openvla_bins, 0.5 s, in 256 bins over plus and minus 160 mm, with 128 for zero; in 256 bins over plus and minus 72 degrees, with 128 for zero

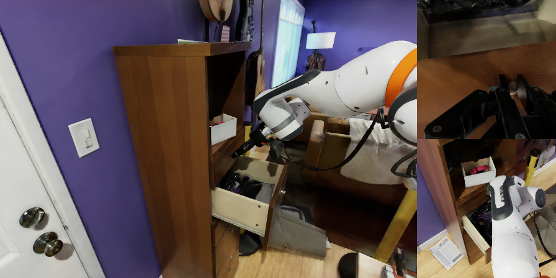R 118 70 889, -65 55 53, -48 24 -84, 17. Camera 385, -3 -90 -44

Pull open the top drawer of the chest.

163 136 110 127 128 128 1
